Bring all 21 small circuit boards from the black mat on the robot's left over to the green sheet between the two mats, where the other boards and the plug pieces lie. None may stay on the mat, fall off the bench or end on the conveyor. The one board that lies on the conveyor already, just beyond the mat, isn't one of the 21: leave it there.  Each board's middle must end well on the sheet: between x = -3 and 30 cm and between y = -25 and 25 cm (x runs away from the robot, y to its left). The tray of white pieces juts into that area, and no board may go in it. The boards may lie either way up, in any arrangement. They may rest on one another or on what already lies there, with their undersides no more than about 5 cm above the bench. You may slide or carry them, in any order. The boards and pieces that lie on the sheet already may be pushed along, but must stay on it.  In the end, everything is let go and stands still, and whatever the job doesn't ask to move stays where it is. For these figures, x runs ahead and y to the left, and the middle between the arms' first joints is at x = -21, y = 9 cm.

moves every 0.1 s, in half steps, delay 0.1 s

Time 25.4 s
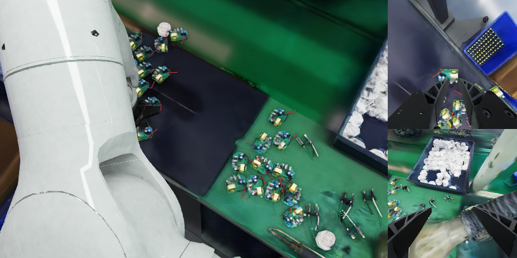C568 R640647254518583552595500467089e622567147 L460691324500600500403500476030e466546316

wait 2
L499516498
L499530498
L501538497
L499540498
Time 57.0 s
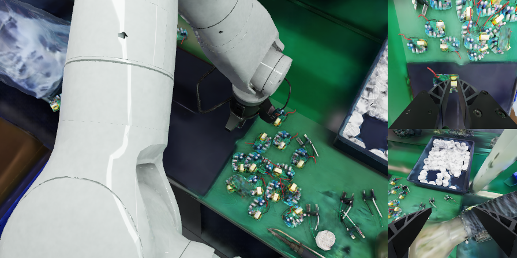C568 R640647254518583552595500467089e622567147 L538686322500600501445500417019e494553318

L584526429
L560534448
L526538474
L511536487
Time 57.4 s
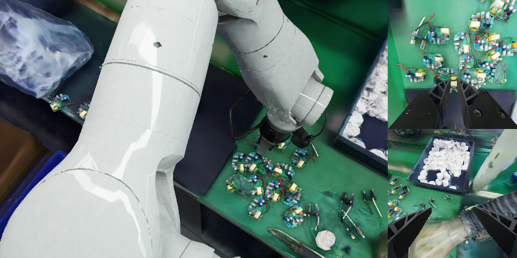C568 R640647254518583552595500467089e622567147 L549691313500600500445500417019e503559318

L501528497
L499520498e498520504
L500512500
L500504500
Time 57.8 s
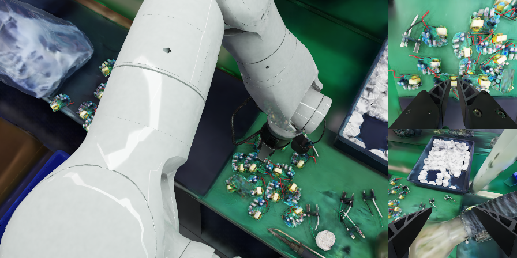C568 R640647254518583552595500467089e622567147 L549695313500600500444500417019e505563318

hold
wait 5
L498500501500498500514
L500500500500498500513
L500494500499500498511
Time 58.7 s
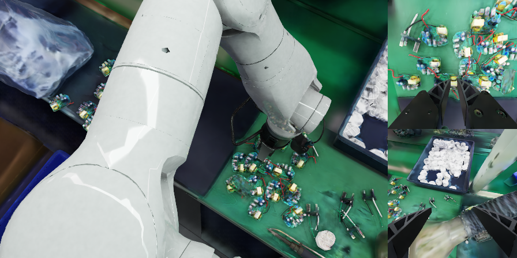C568 R640647254518583552595500467089e622567147 L549695313499600500445500416029e504563318

L500488500
L483478507500496500500
L467470511500492500500
L426474528502482499500
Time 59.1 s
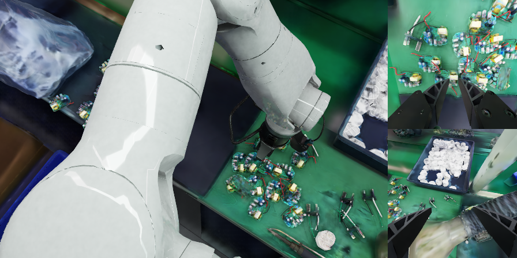C568 R640647254518583552595500467089e622567147 L546691314500600499447500415030e498560319

L393480542503476501500
L365490549499470503500
L361494551500468500500
L355498552500466500500
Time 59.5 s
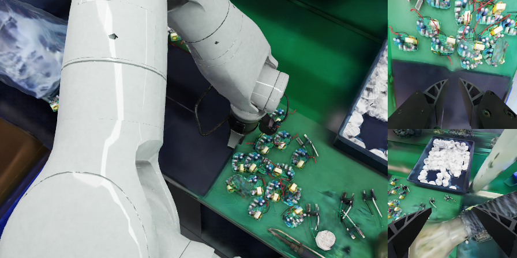C568 R640647254518583552595500467089e622567147 L522689323500600500463500407030e481555320

L357498551500466500500
L357498551500466500500
L358498550501466497500
L358498553502466499500
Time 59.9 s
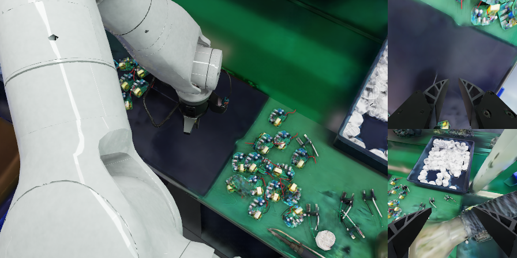C568 R640647254518583552595500467089e622567147 L493689333500600500485500401030e460553316

L358498553500466500500
L360500554502466499500
L359504555502466499500
L382506544500472500500
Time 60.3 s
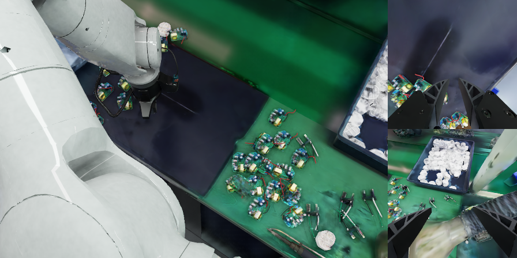C568 R640647254518583552595500467089e622567147 L464690343501600499508499400030e446554310

L403506536501478502500
L446506519500488500500
L473506506
L495504498
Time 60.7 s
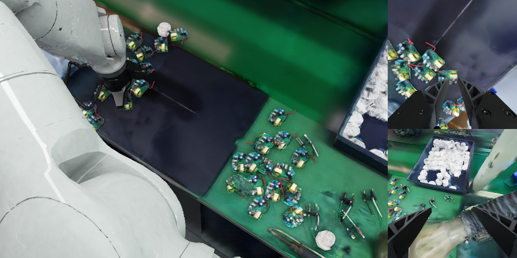C568 R640647254518583552595500467089e622567147 L451690348500600500518500402030e441556308

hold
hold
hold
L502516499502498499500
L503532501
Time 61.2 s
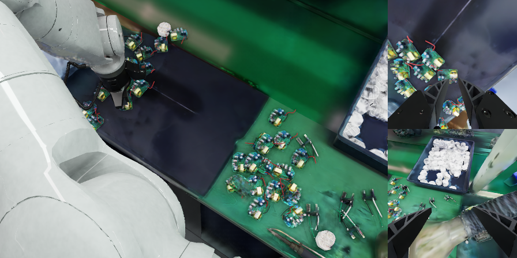C568 R640647254518583552595500467089e622567147 L452691348500600501518500402030e442557309

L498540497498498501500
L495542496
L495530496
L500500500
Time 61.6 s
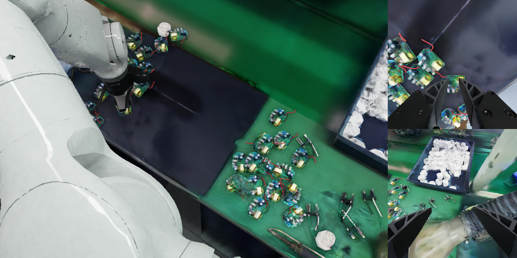C568 R640647254518583552595500467089e622567147 L452697348500600500519500402031e443561310

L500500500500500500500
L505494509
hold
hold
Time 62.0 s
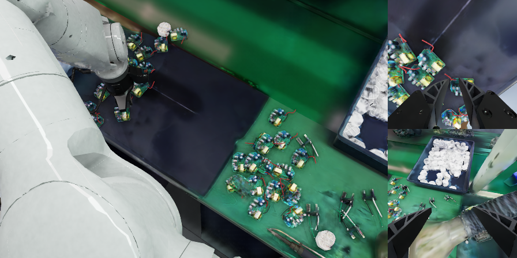C568 R640647254518583552595500467089e622567147 L452697349501600500519500402031e443561310

hold
L500492500
L500484500
L499474494
L500468491
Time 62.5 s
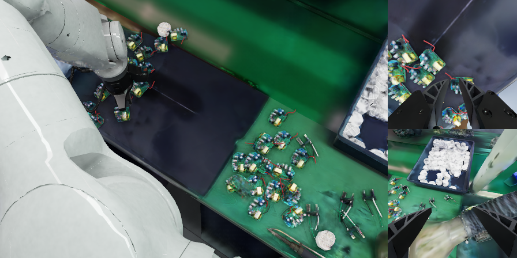C568 R640647254518583552595500467089e622567147 L452694348500600500519500402031e441559309

L497476470500502500500
L495484450
L494494453
L499494473500502500500
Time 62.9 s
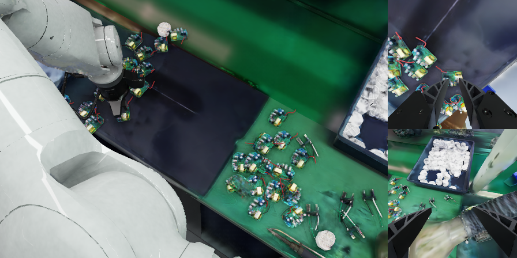C568 R640647254518583552595500467089e622567147 L450691340500600500519500402031e438555305

L500496488
L500498496
hold
hold
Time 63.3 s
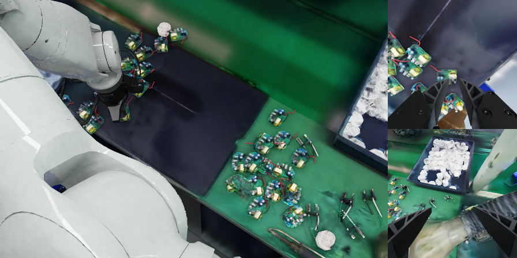C568 R640647254518583552595500467089e622567147 L450691338500600500518500402031e437555305

hold
L499514503
L500530504500498500500
L497540499
L493542492
L493530492
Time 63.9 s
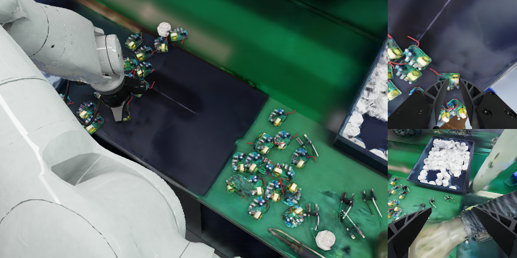C568 R640647254518583552595500467089e622567147 L451697340500600501518501402031e437559306

L495518491
L498508497
hold
hold
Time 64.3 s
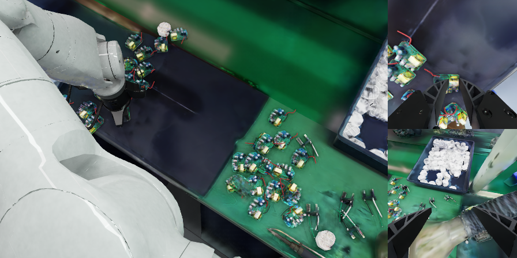C568 R640647254518583552595500467089e622567147 L450699339500600500519500402031e438561306

hold
L500500500500498500469
L500498500500498500469
L500486500500500500483
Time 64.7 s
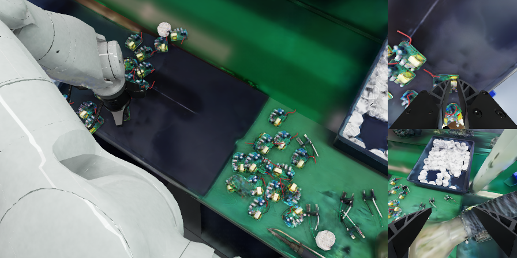C568 R640647254518583552595500467089e622567147 L450699339500600500519500402018e437560306

L499472498500500500483
L516452500500502500483
L536436503502506499490
L581440505502516499490
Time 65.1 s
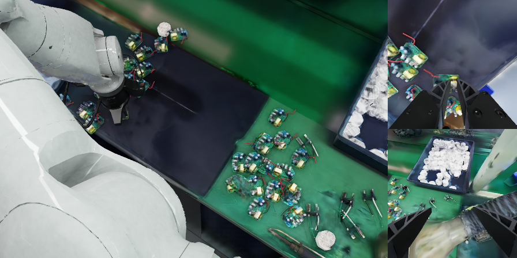C568 R640647254518583552595500467089e622567147 L453691338500600499517499401018e438556306

L614452502502522499490
L640474496501526497490
L643494488500528500490
L644504483498530501490
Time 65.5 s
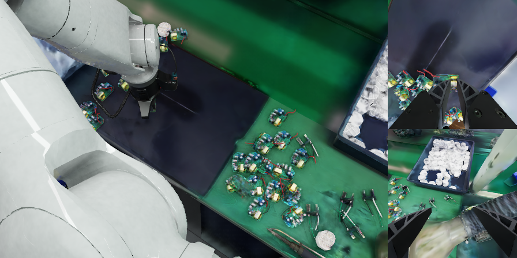C568 R640647254518583552595500467089e622567147 L478685339500600501501501400018e447551310

L644504478498532501490
L643504481498532501490
L643504481498530501490
L641504485498530501490
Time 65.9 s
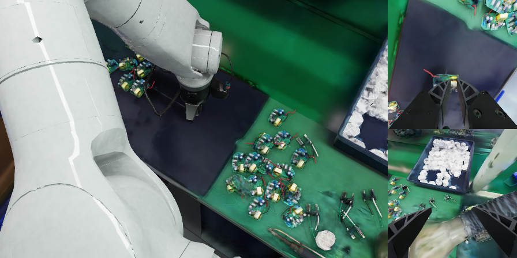C568 R640647254518583552595500467089e622567147 L508685336501600501480501402018e467553318

L643504486498530501490
L644504487499530503490
L646502486501530502490
L642508487500530500490
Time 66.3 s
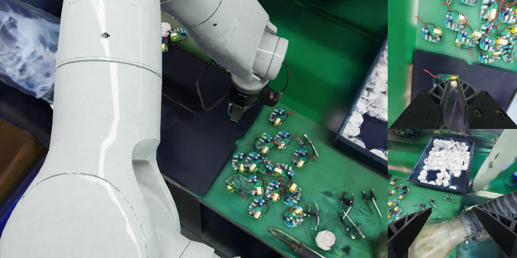C568 R640647254518583552595500467089e622567147 L537685334500600500460500408018e490556320

L637516487500530500490
L607526490501522502490
L576534489500516500490
L536538494500508500490
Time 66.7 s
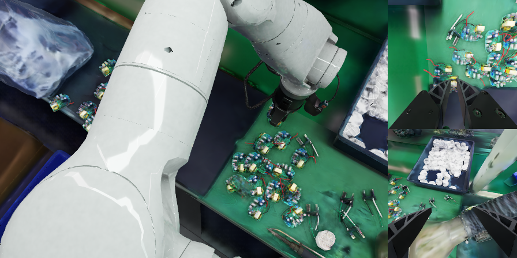C568 R640647254518583552595500467089e622567147 L559689333501600500446501416018e507563317

L513538495
L501530497
L499522498
L497510499
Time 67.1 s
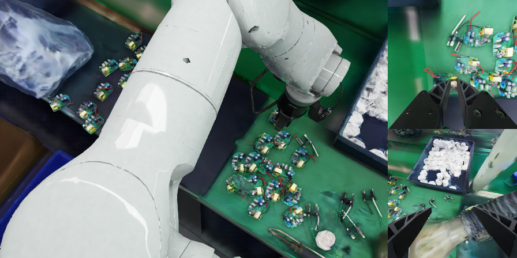C568 R640647254518583552595500467089e622567147 L561695332501600500445501416018e511568315

L497504499
hold
hold
L498500501499500503514
L498500501499500503513
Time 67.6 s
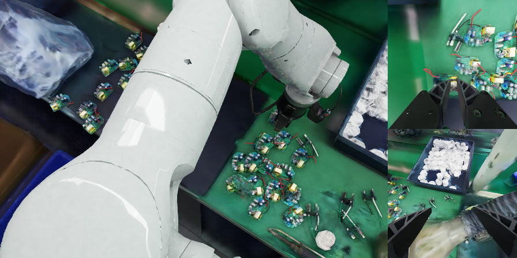C568 R640647254518583552595500467089e622567147 L561695332500600500445500416019e511569315

L501492502500500500511
L498488501
L483476503
L467470503
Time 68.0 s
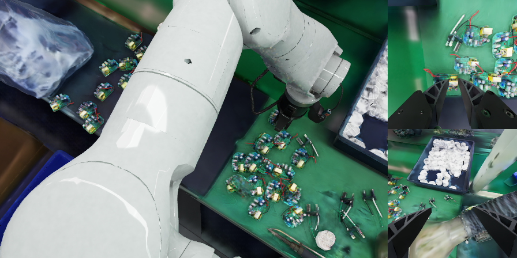C568 R640647254518583552595500467089e622567147 L560693331500600500445500417030e509566316

L421472503500502500500
L385476503
L357486503501502502500
L351492501
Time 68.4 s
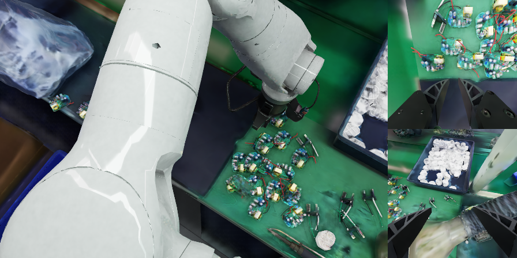C568 R640647254518583552595500467089e622567147 L540689331500600501442501418030e496558319

L345496498498502501500
L346496500
L347496501500500500500
L346496500500500500500
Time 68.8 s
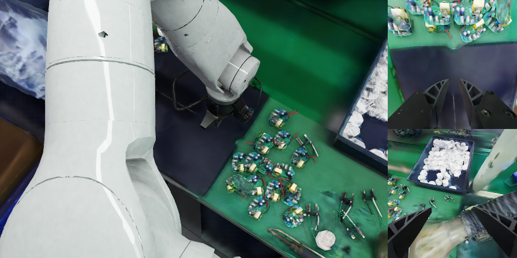C568 R640647254518583552595500467089e622567147 L509690331500600500440500420030e476552319

L348496499500502500500
L346496500
L346496500500500500500
L349496500500500500500
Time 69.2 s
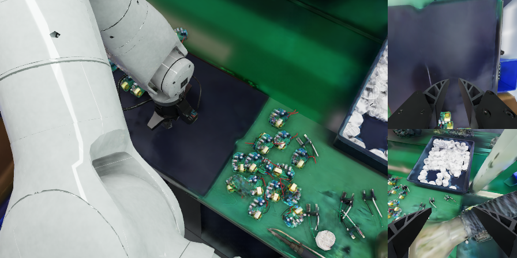C568 R640647254518583552595500467089e622567147 L478689330501600500437500422030e459547315

L347498501501500502500
L346498504501502502500
L343500503
L343504503502500503500
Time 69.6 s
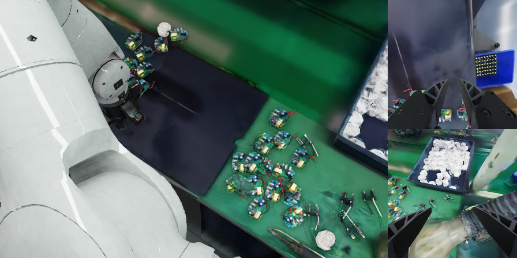C568 R640647254518583552595500467089e622567147 L448689329502600500435501424030e450546310

L368506501
L393506498499502503500
L437506499
L465506499
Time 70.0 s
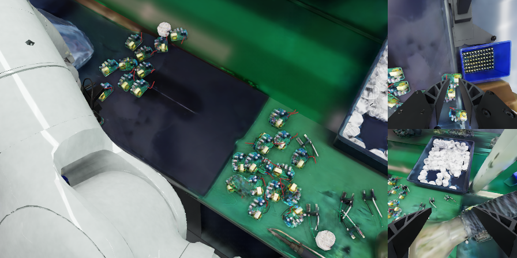C568 R640647254518583552595500467089e622567147 L428691329501600500434500425030e445549309

L489502501
L494500501
hold
hold
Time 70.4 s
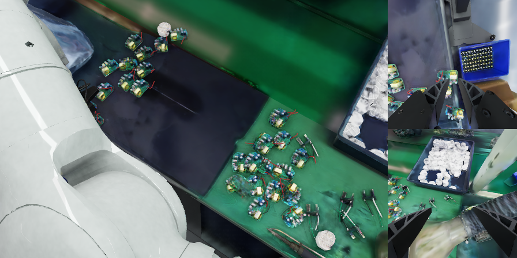C568 R640647254518583552595500467089e622567147 L427691329501600500434500425030e444550308

L497500502
L497500502
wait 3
L501514502500498500500
L501530502500496500500
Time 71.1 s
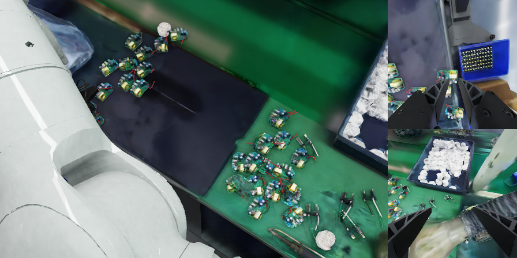C568 R640647254518583552595500467089e622567147 L427693329500600500435500424030e443552308

L499538498
L498540497
L498528497
L498516497
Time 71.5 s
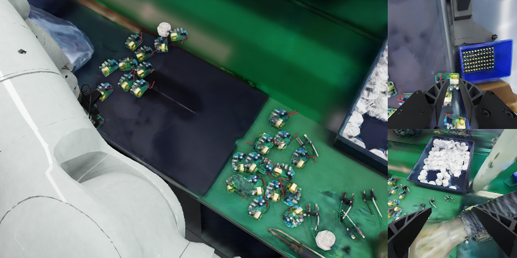C568 R640647254518583552595500467089e622567147 L427699329501600500436500423030e441556308

L497506499
hold
hold
hold
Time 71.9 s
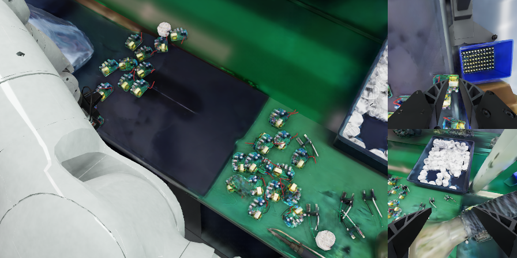C568 R640647254518583552595500467089e622567147 L426699329501600500436500423030e440557308

hold
L500498500501500502471
L500498500501500502471
L503484501500500500483
L501470502500500500483
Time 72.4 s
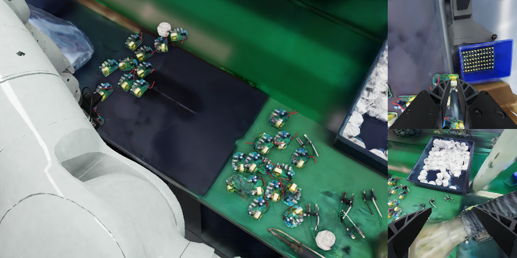C568 R640647254518583552595500467089e622567147 L426699329500600500436500423018e441555308

L517450497500500500483
L532438491
L571442479502500499490
L601454464503498501490
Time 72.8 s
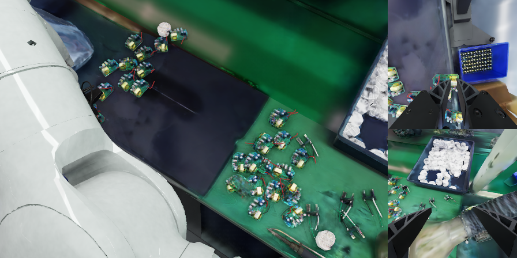C568 R640647254518583552595500467089e622567147 L433689326500600500437500423018e447547309

L627474449
L636488444499498498490
L640496439499496498490
L639498437
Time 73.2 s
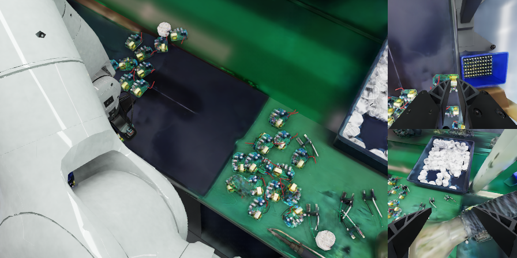C568 R640647254518583552595500467089e622567147 L459685316499600501439501420018e454541310

L640498435496498498490
L637498434
L637500434499498498490e514548524
L637502429e526562529
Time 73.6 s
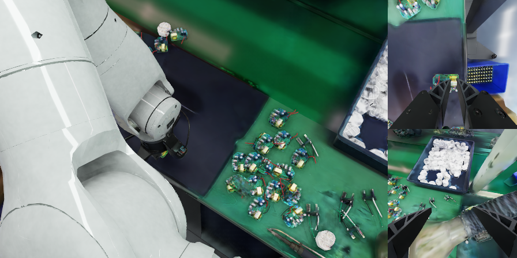C568 R640647254518583552595500467089e622567147 L490685304499600502442501419018e460547315

L638502427496498498490
L635502426
L635502426496500500490
L633504427496500500490
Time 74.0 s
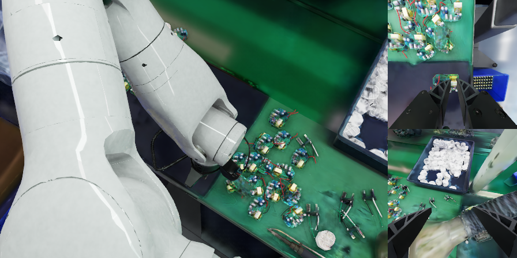C568 R640647254518583552595500467089e622567147 L514685293500600501444501417018e472558319

L631510431497500499490
L626516431e644540495
L597526443497500499490e634522484
L572532464
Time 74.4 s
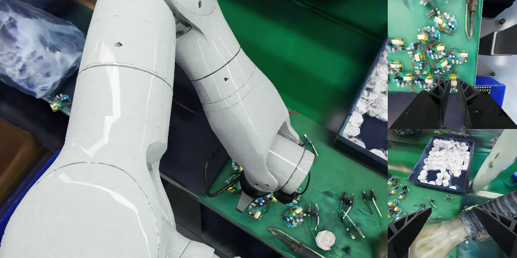C568 R640647254518583552595500467089e622567147 L539688281501600500446500416018e492568321

L531536482
L509534488e547510485
L497528495e539496487
L497518502
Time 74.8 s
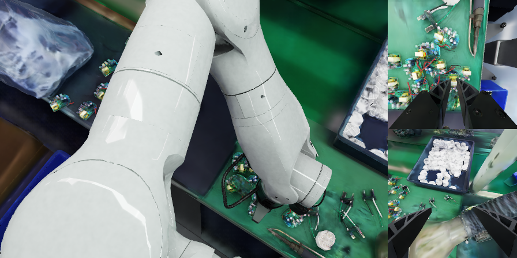C568 R640647254518583552595500467089e622567147 L543694278501600499446500416018e503570318

L498508501
L497504499
L496502500
L496502500
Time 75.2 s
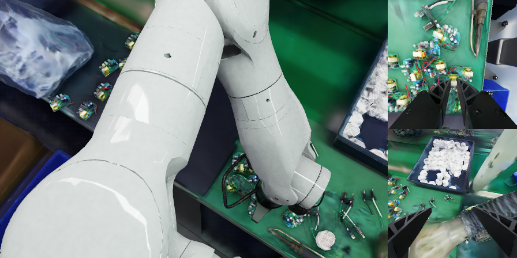C568 R640647254518583552595500467089e622567147 L543695279501600500445500416018e506570317

L496500498
L496500498
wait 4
L500500500501500502514
L500498500500500500513
L503492501500500500511
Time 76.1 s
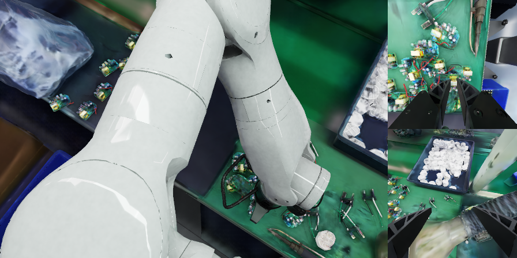C568 R640647254518583552595500467089e622567147 L543695279500600500445500416029e506569317

L501486502e511476496
L489478513e502460499
L477472524
L446474556
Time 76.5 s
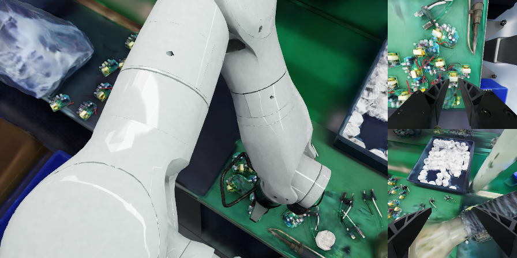C568 R640647254518583552595500467089e622567147 L540692280499600500445499417030e504564318

L422478581
L400488603
L395494607
L387496610
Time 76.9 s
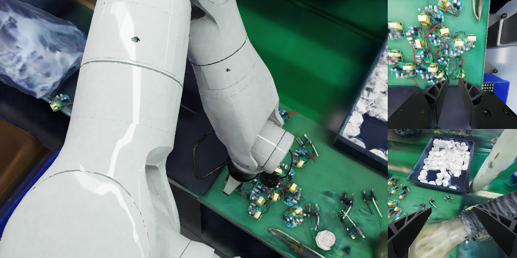C568 R640647254518583552595500467089e622567147 L522689297500600499444499417030e490554319

L388496611
L391496612
L391496612
L390498610
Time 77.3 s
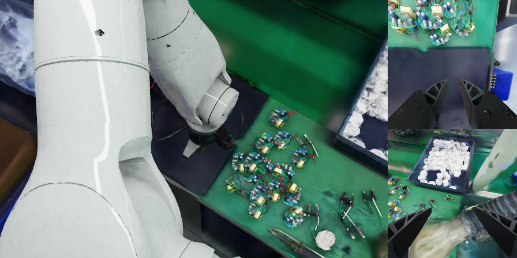C568 R640647254518583552595500467089e622567147 L500689318500600499444499417030e476548318

L388498611
L389498609
L387498610
L388502607
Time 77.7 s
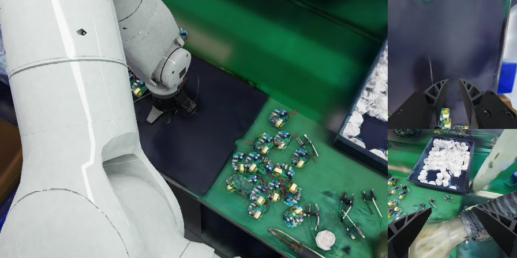C568 R640647254518583552595500467089e622567147 L479689339501600499444500417030e467548317

L387506605
L403510585
L419510569
L453510535e480530502
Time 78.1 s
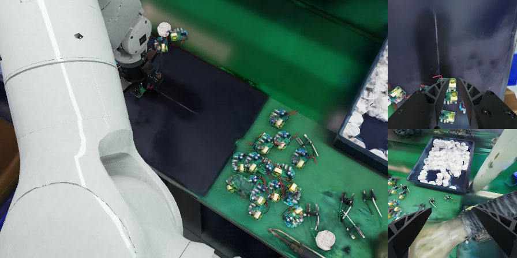C568 R640647254518583552595500467089e622567147 L460690357500600500445500417030e463553318

L478508517e486516499
L495504503
hold
hold
